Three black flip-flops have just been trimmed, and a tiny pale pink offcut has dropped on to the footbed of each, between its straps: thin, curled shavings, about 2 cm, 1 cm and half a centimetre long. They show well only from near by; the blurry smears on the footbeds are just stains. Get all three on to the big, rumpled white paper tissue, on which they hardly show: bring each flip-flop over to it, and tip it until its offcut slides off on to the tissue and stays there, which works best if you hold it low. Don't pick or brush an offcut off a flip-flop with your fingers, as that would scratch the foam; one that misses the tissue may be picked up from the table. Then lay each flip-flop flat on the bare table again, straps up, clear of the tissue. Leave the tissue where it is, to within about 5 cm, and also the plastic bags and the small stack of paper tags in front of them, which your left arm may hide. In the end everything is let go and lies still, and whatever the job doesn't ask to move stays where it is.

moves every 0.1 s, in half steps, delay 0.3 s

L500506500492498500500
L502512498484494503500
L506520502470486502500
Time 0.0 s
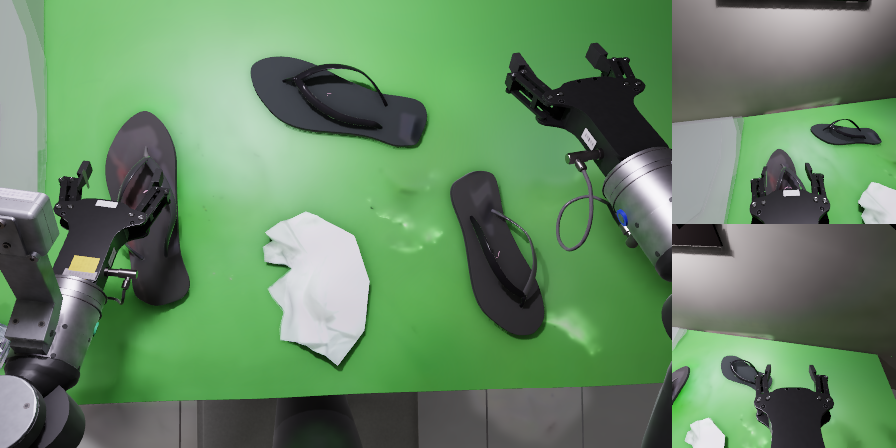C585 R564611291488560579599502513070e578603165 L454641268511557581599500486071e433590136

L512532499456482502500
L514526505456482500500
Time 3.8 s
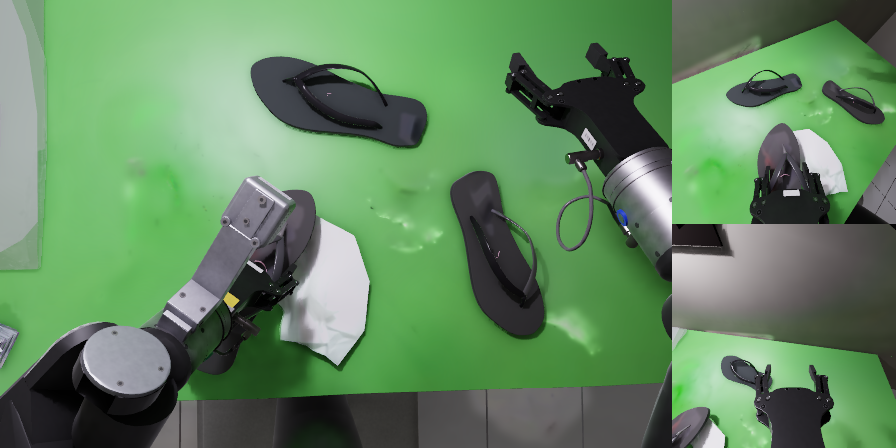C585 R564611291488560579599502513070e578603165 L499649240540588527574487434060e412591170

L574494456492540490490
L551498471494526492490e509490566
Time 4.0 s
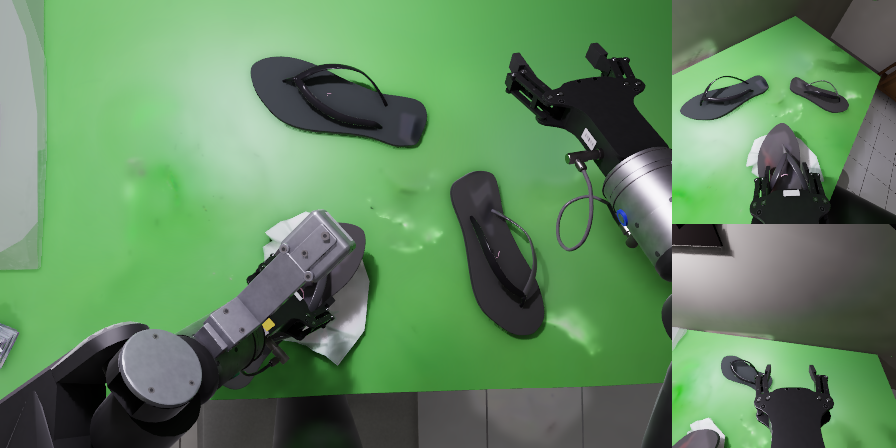C585 R564611291488560579599502513070e578603165 L511647231550585513556479420060e411590178

L533498484496516494490e505488552
L510502495500508500490
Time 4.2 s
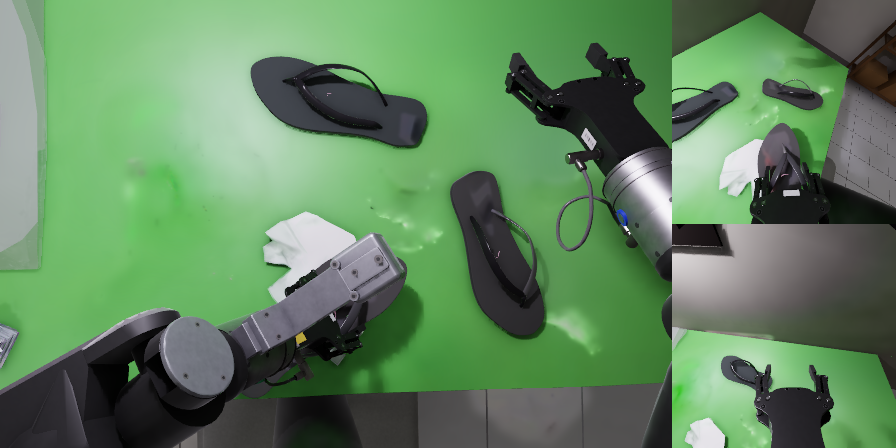C585 R564611291488560579599502513070e578603165 L519647226554584502543474414060e412589186

hold
hold
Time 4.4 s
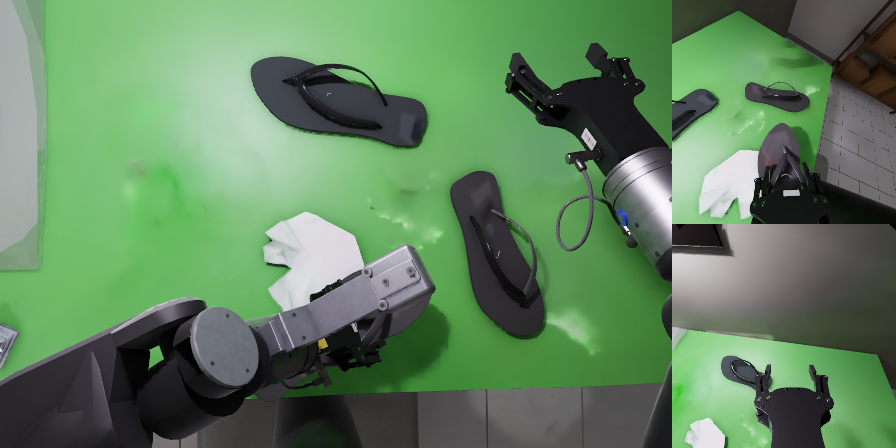C585 R564611291488560579599502513070e578603165 L522647224556583497537472412060e412588191

hold
hold
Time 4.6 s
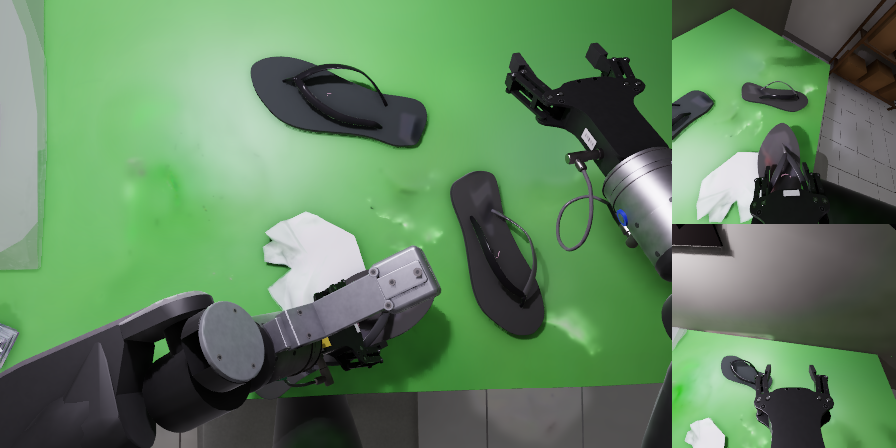C585 R564611291488560579599502513070e578603165 L523647224556583497536472411060e412588193

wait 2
L500498502492500494490
L498498504485500489490
L487502517477498485490
L485500519469498482490
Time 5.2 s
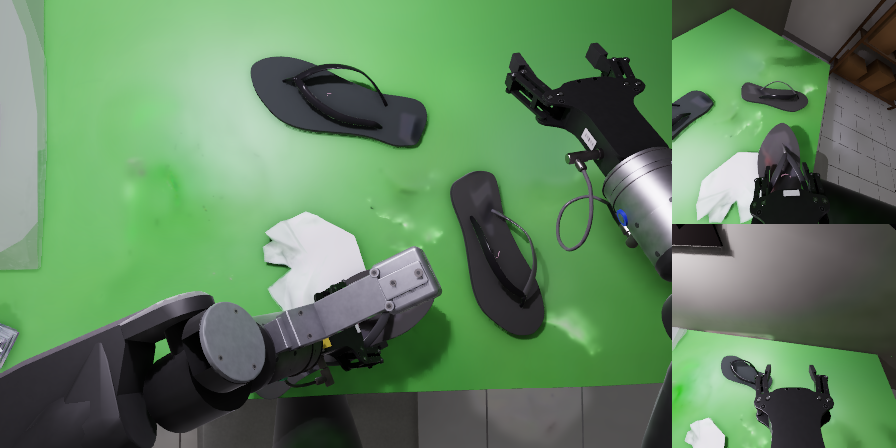C585 R564611291488560579599502513070e578603165 L524646223558581494535468412060e412587193

L481500527469498482490e484472533
L481500525469498480490e488474533
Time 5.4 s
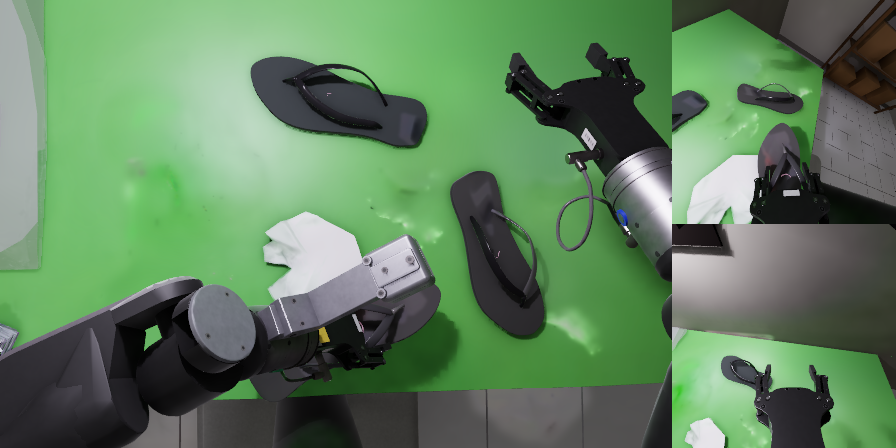C585 R564611291488560579599502513070e578603165 L524646223563576487532459415060e411586195

L479502523471500481490
L481500523471500483490
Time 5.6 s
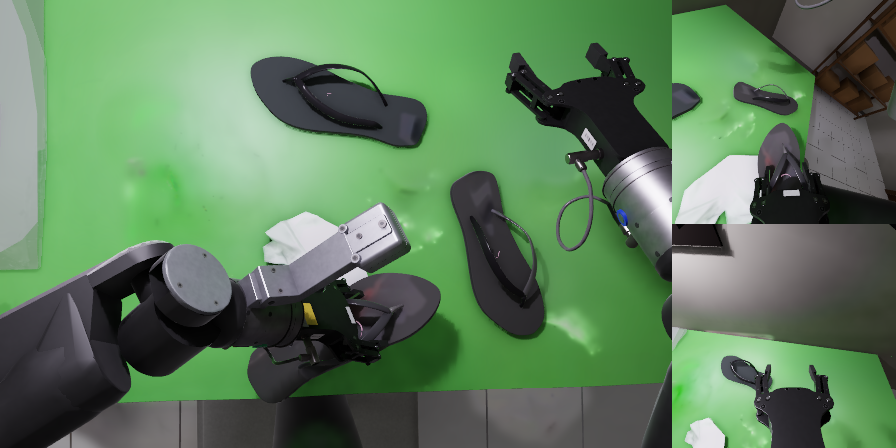C585 R564611291488560579599502513070e578603165 L523645225569569478529446421060e409584198

L489500519479498489490
L493502514488498493490
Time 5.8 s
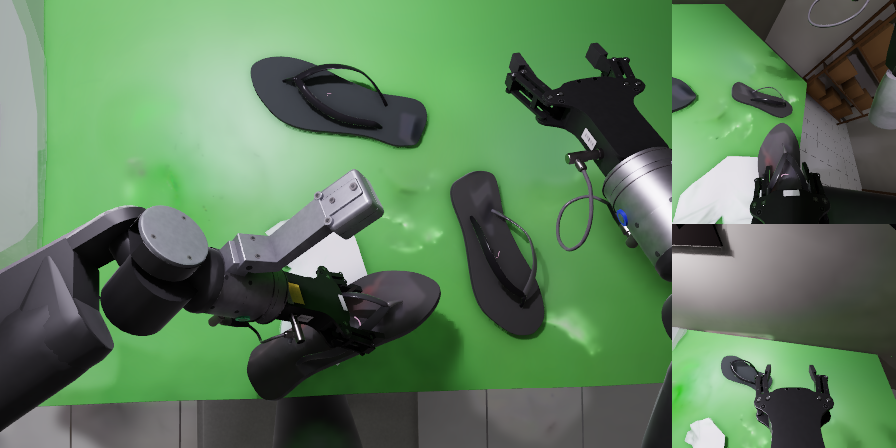C585 R564611291488560579599502513070e578603165 L521645227574560470524435427060e409582200

L498500502494500494490
hold
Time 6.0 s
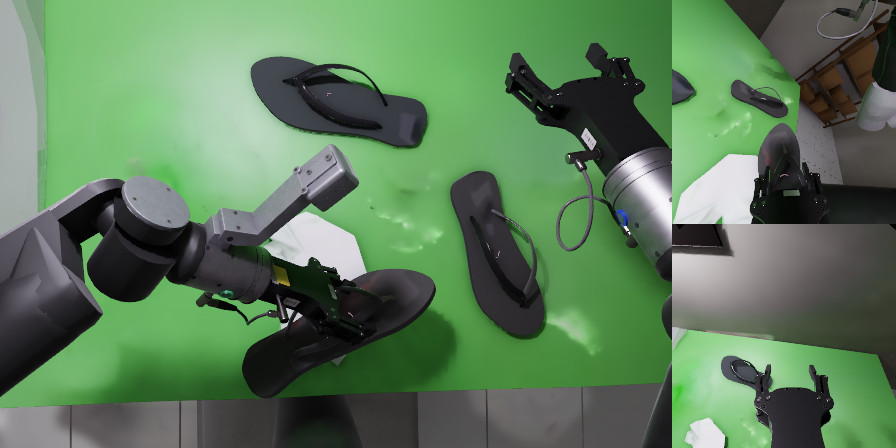C585 R564611291488560579599502513070e578603165 L519645229577555466521429433060e409581202

hold
hold
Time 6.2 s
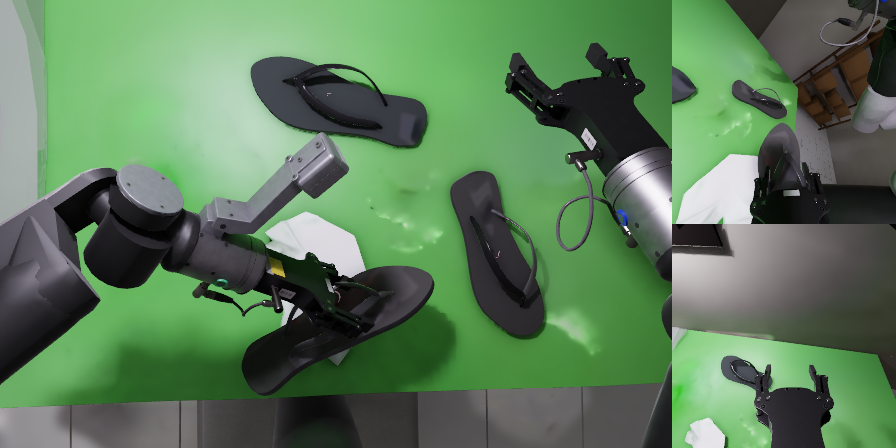C585 R564611291488560579599502513070e578603165 L519645229578552465520427435060e409581203

hold
hold
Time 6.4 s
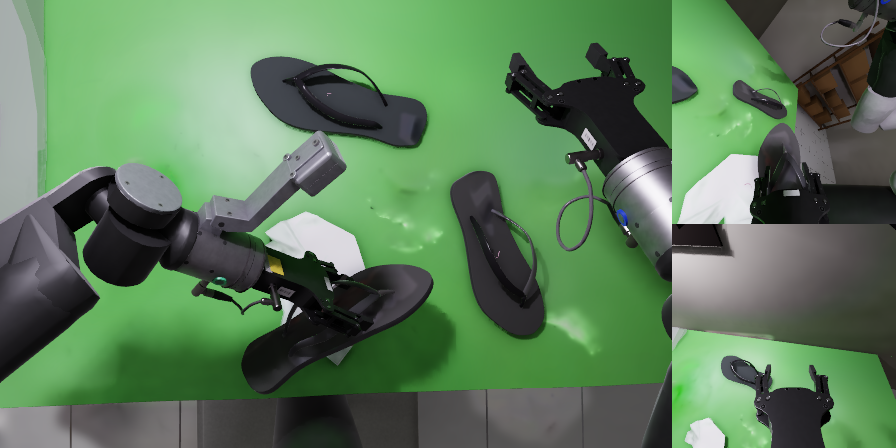C585 R564611291488560579599502513070e578603165 L519645229578552465519427435060e409581203

L490498507504498504490
L481494513508496508490
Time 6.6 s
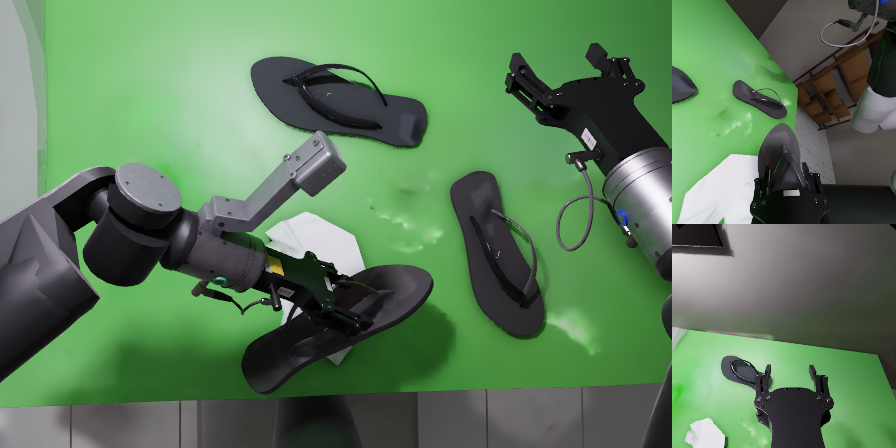C585 R564611291488560579599502513070e578603165 L519645229578552465519427435060e409581203

L457486530523494515490
L440482541533492522490
L417492556540488532490
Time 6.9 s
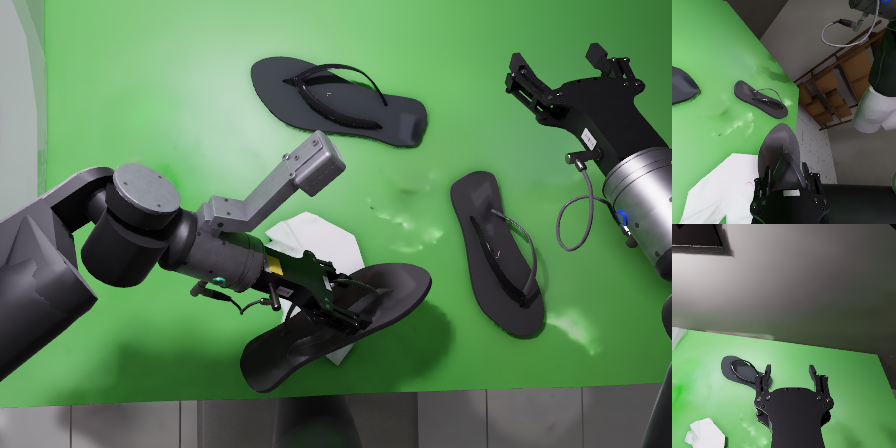C585 R564611291488560579599502513070e578603165 L518644230577555468522429433060e408580202

L403506565544486536490
L393522570544486536490
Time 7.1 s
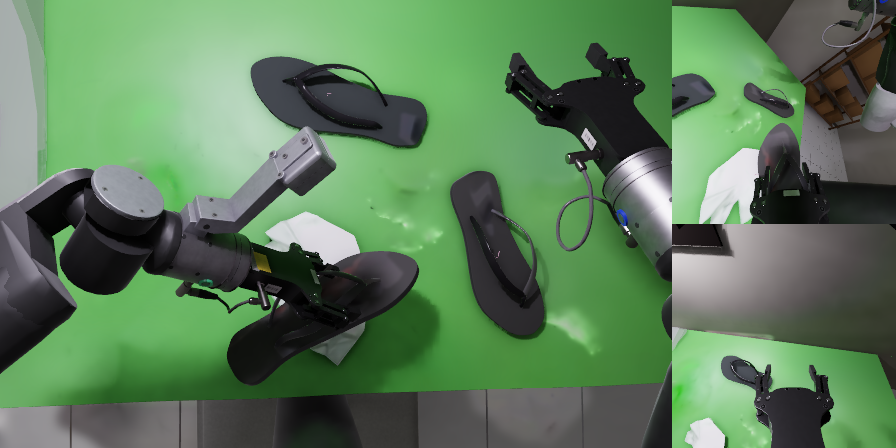C585 R564611291488560579599502513070e578603165 L512643235573564477530440426060e404577200

L391534570542484536490
L395536565534484532490
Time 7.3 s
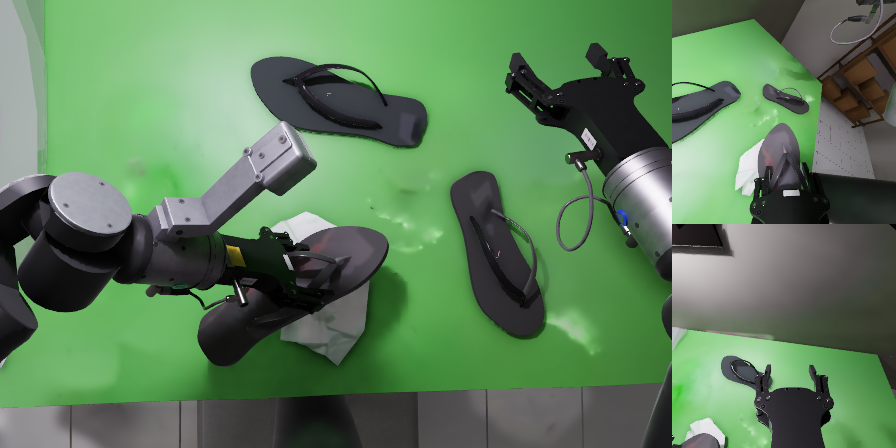C585 R564611291488560579599502513070e578603165 L501644243564576492541457420060e399573197

L403532559527486529490
L417534554519488521490
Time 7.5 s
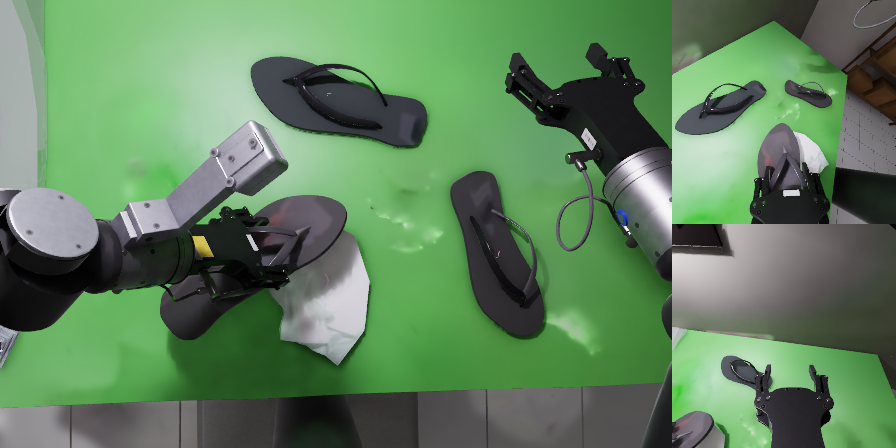C585 R564611291488560579599502513070e578603165 L490648251553584509551477417060e396570194

L430538544513490515490
L451544529507492510490
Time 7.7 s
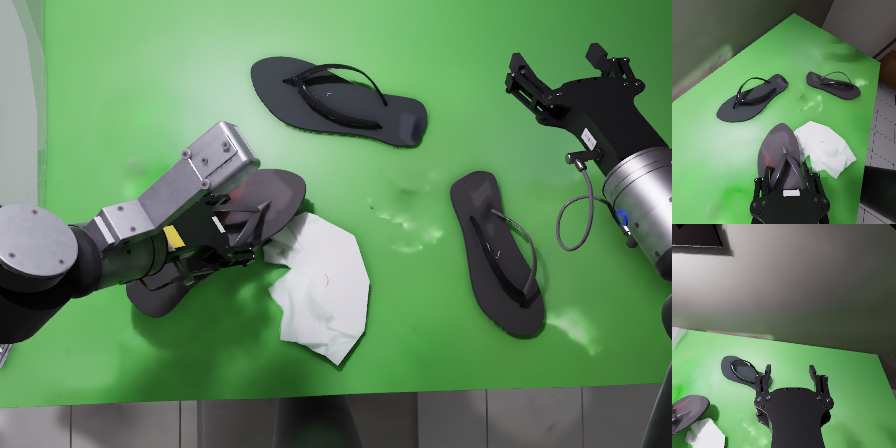C585 R564611291488560579599502513070e578603165 L483650255546587518555487418060e394568192

L473546513502496504490
L488536505
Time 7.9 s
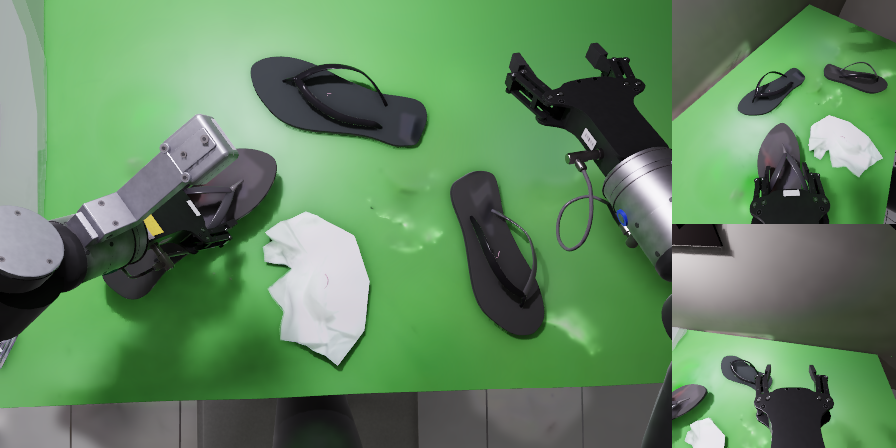C585 R564611291488560579599502513070e578603165 L473654262538589527560498420060e393568191

L494524500e508516496
L498512500500500502514e506512494
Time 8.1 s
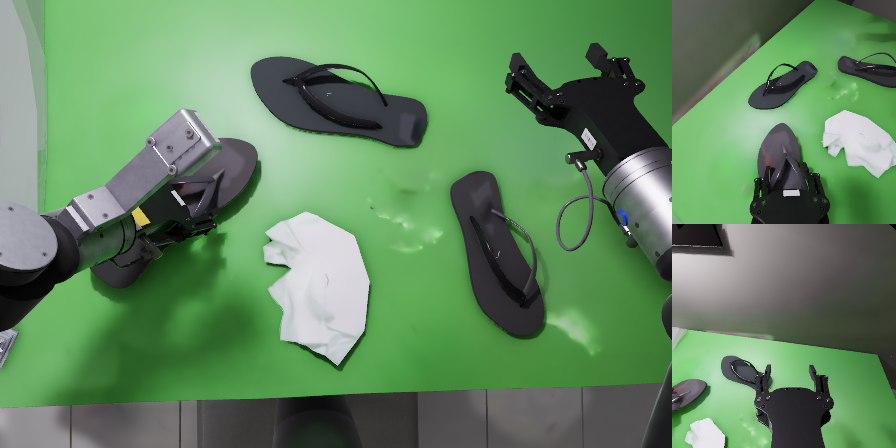C585 R564611291488560579599502513070e578603165 L470659264536589528561500421060e394569191

L500504500500498500511
L500500500500500500509
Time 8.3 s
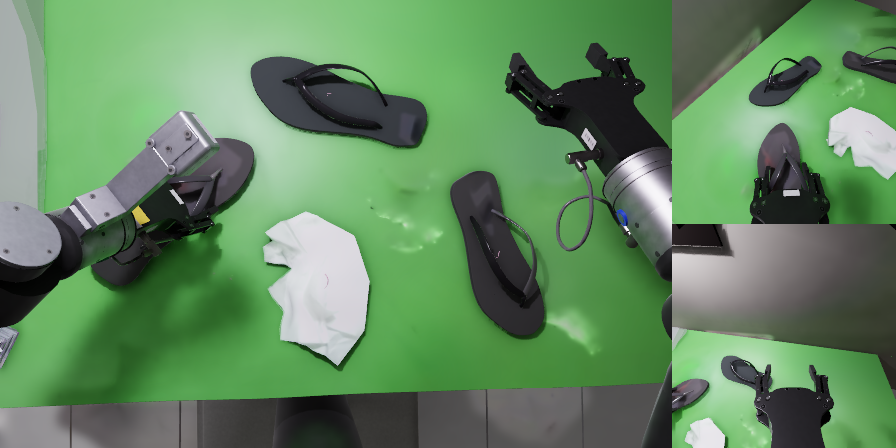C585 R564611291488560579599502513070e578603165 L470661264536589528561500421060e394569191

hold
hold
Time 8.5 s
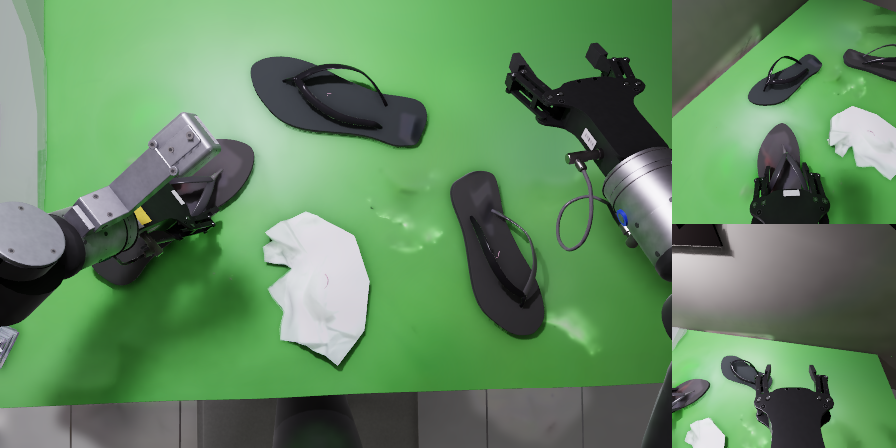C585 R564611291488560579599502513070e578603165 L470662264536589528561500421068e395571191

hold
hold
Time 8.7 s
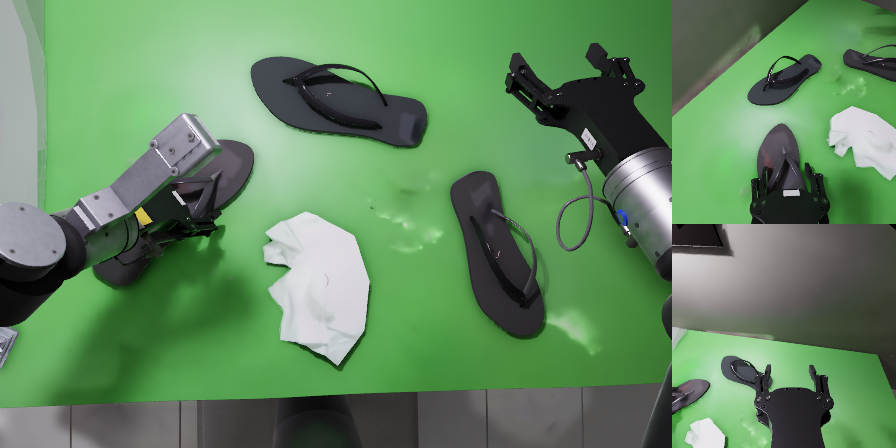C585 R564611291488560579599502513070e578603165 L470662264536589528561500421069e395571191

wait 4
R503508488 L498484500
R505518476500498500500 L498466500
R513542443498494498500 L492430502
R520560417496490498500 L482404503
